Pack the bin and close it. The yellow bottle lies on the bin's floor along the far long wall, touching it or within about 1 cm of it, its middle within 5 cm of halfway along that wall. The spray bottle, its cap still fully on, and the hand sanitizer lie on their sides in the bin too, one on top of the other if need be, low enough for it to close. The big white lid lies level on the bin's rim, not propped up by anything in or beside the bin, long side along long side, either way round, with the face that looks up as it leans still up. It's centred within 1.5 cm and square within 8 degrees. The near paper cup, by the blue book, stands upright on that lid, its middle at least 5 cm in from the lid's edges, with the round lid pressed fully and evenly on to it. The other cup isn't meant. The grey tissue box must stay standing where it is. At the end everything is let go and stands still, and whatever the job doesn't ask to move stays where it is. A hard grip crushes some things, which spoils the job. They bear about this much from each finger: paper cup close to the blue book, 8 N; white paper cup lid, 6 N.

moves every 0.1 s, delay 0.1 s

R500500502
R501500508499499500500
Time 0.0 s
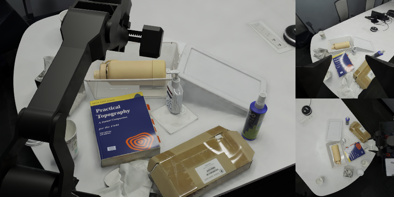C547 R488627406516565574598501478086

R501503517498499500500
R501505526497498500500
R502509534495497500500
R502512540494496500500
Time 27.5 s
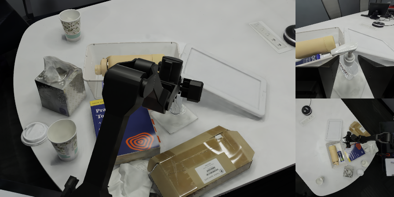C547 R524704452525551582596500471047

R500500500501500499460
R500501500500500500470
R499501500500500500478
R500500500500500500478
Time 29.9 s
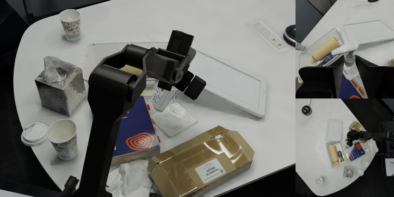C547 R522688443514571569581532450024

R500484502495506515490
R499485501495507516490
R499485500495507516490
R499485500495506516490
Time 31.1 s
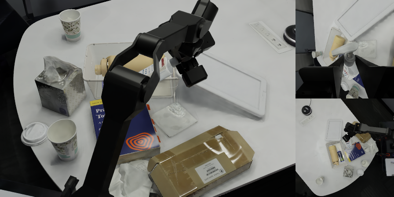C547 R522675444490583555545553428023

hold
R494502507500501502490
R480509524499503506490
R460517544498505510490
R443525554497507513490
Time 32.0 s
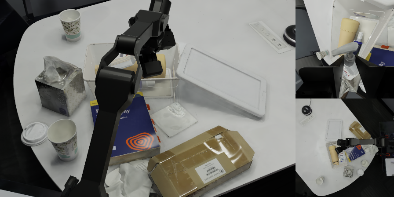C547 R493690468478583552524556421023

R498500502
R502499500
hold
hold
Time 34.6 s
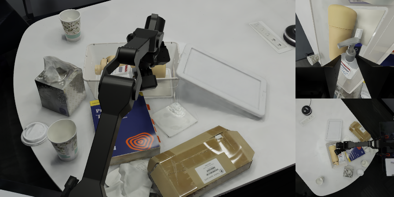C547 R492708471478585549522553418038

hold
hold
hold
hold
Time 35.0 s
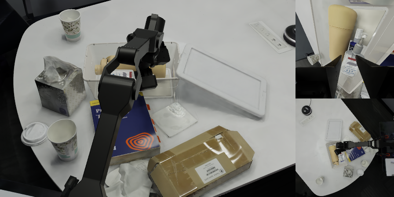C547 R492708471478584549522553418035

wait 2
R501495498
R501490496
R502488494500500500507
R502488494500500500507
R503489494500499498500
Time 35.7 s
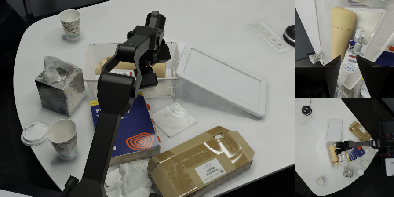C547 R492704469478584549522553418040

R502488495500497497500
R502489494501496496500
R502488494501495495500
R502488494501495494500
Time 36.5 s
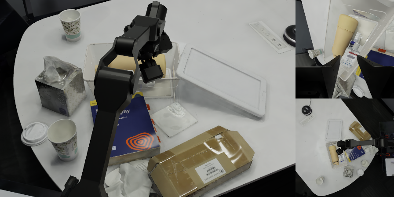C547 R494695466482585549536552423042

R503488495501495494500
R501494497500497497500
hold
hold
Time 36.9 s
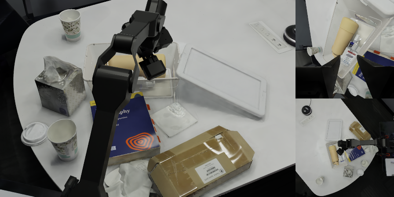C547 R495691464484586548545550426042

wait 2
R502500500501499499500
R507501501502497496500
R513502502502494492500
R519503503503491488500
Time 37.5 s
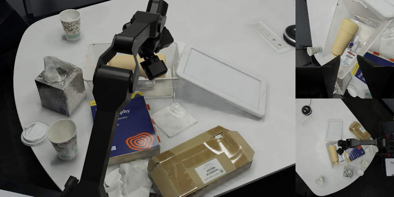C547 R496691464485586549548550428042

R526503503504489484500
R530505502504487482500
R533505502504485480500
R534505502503484479500
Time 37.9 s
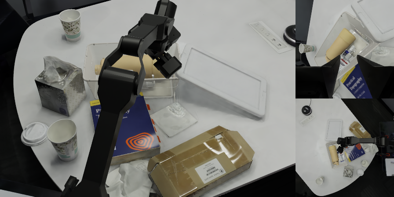C547 R506692465494585552569541441042

R535503502502485479500
R533503501501486479500
R531503500501487480500
R529503499500488482500
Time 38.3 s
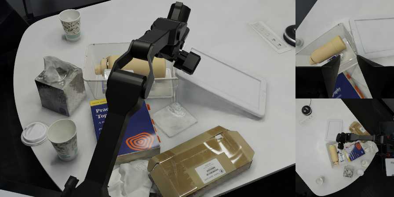C547 R520694466506584555589521459042

R524503498499490486500
R517502499499492489500
R511501499500496493500
R505500500500499497500
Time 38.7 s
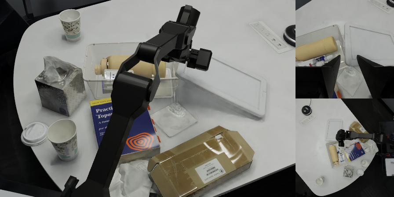C547 R528695465513582556596504472042

hold
hold
hold
hold
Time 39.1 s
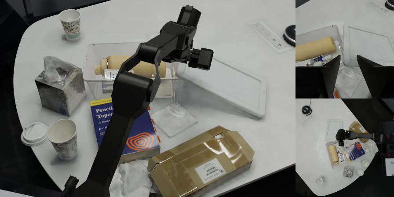C547 R529695465514582556596503472042

R499505501
R499510502
R499512504
R498512504
R499511505
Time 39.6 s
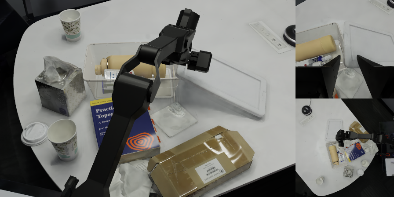C547 R529698466513582555596503472042

R499511504
R499511504
R499510504
R499505503
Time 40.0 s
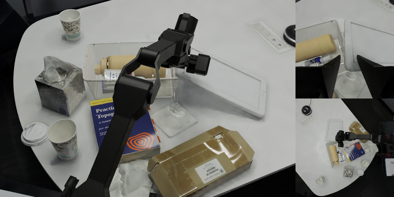C547 R528703468514582556596503472042

R499505503
R500506503
R500504502500500500494
R499502500500500500494
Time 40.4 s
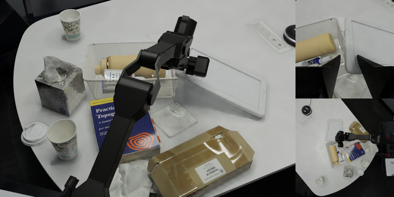C547 R528705469514582556596503472042

R500499500500500500488
R500501500500500500488
R500499501500499500494
R500501500500500500488
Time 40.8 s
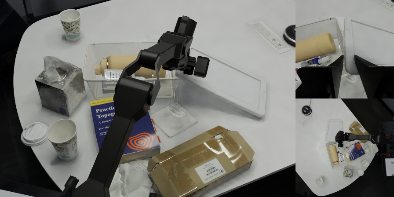C547 R528705469514582555596502472026

R501500500500500500494
R500500500500500500494
R501493500500500496488
R499489500500500492494
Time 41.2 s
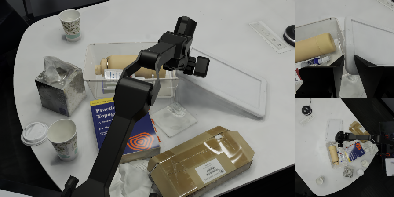C547 R528706469514582555596502472024

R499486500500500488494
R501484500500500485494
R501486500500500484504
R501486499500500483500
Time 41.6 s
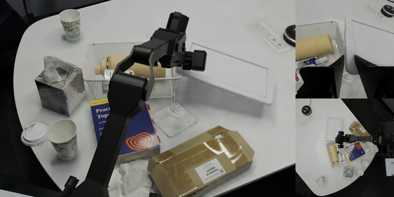C547 R528701468527579555595486473022

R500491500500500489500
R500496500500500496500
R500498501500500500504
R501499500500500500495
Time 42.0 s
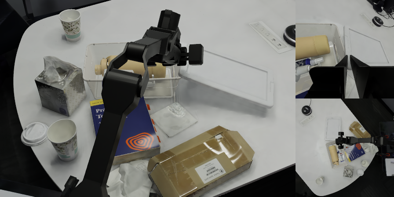C547 R528697469537575555593473474006

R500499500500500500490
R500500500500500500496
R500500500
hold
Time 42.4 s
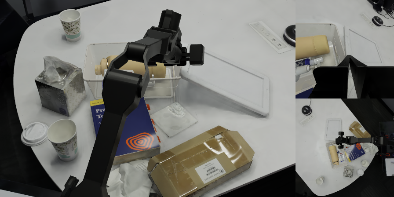C547 R529697469537575555593474474000

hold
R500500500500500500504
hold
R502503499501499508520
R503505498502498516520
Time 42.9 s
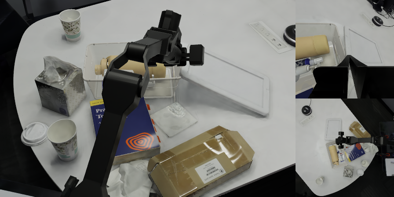C547 R528698469536575556593475474002

R504506498502498519536
R505506498502499518518
R502504500502499512512
R501504500502499507510
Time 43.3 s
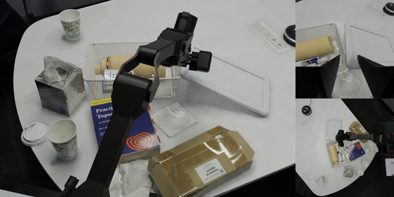C547 R530699468519580558596496474045

R500506501501499505514
R501507501500500506507
R501505501501499506500
R501503501501500504500
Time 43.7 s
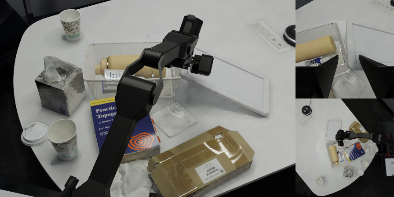C547 R530702468510580559597506475053

R500504501
R500504501
R499505502
R499506502
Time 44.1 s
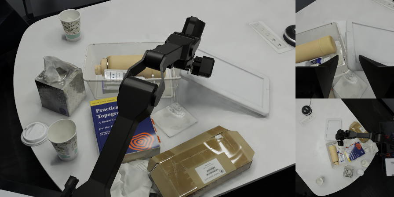C547 R530703468508580560596510475052

R499506502
R499503501
R500502502
R500504502
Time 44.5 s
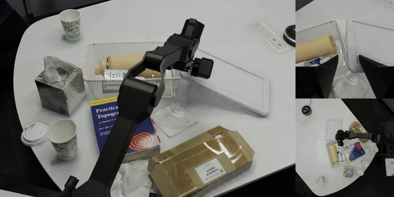C547 R530705469508580560596510475052

R500505502
R500505501
hold
hold
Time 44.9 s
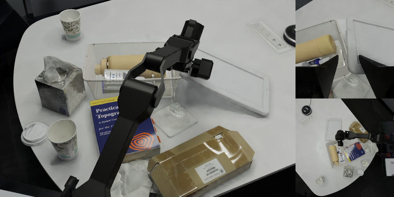C547 R530706469508580560596510475052

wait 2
R500501500500500500492
R499501500500500500492
R501500500500500500485
R499501500499499501485
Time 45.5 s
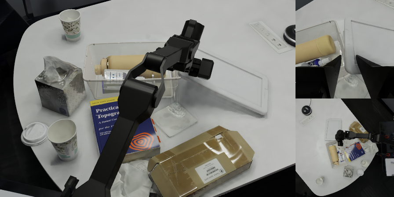C547 R530706469508579560596509474039

R500500500500500500485
R498501500500500500485
R499502499499500500485
R500500500500500500486
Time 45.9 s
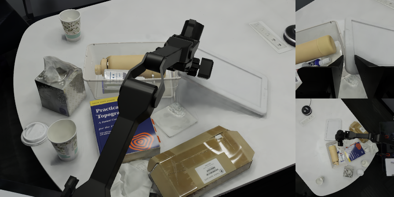C547 R530706470508579561596509475026

R501499500500500500487
R500501499500500500492
R500500500500500500492
R500501500500500500492
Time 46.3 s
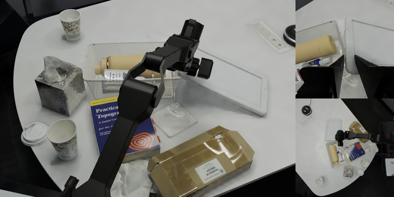C547 R530706470508579560596509475022

hold
hold
hold
R500495499499500497490
R500491499499500493490
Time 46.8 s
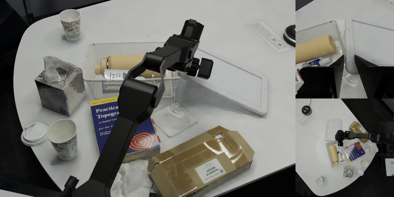C547 R530706469508579560596509475022

R499488500499500490490
R501485501500500489490
R502483501500500489490
R501483501500500488490
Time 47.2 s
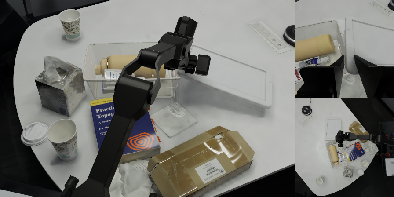C547 R529703469517580558597498475022

R501483501500500487490
R502484501500501487490
R501488501500500492490
R500493501
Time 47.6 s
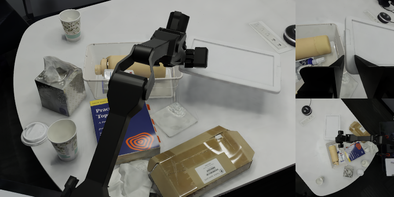C547 R530699469528577557596483476022

R501495501
R501496501
R501496502
R502496501
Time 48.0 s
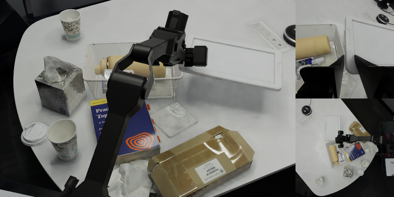C547 R530698469530577557595481476022

R500496501
hold
hold
hold
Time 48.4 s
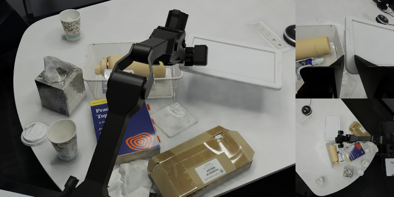C547 R530697469530576557595480476022

hold
R489499503
R456495509500496501490
R416495512499492501490
R381492510499489502490
R365491501500487501490
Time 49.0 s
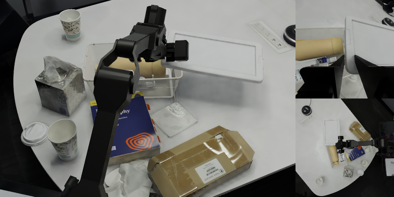C547 R515696472527577558596480481022

R366490488500487500490
R379492478500488500490
R406494475500491501490
R444496482500495501490
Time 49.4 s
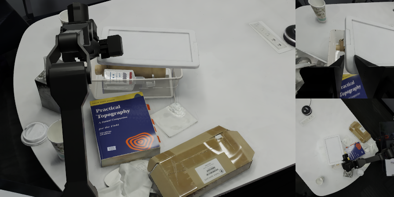C547 R457691468515576563598480501022

R479498492
R497500498
hold
hold
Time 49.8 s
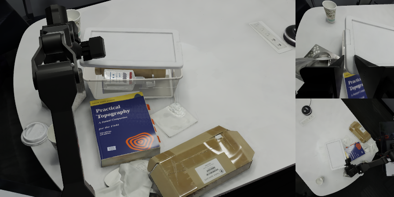C547 R448690465514576563598480503022

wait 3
R501504500
R501507500
R500509500
R500510500500500501490
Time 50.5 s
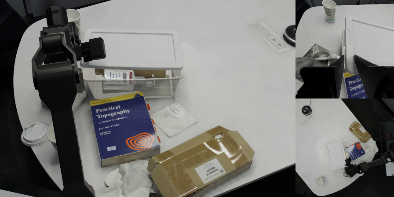C547 R448691465514576563598480503022

R500508501
R500509500
R499508500500499501490
R500509500
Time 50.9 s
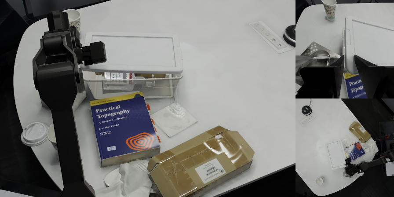C547 R448695465513576563598481503022

R499508501
R500509500500500501490
R500509500
R499509500
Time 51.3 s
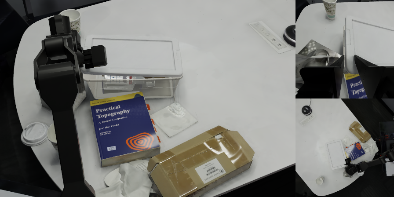C547 R448698465512576563598482503022

R500505501
hold
R499501500500500501514
R499500500500500501514
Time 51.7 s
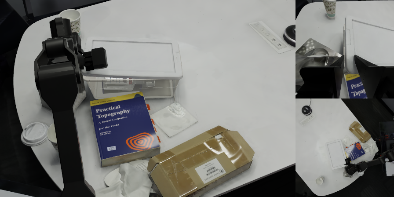C547 R449700465512576563598482503023

R500501500500500500511
hold
hold
hold
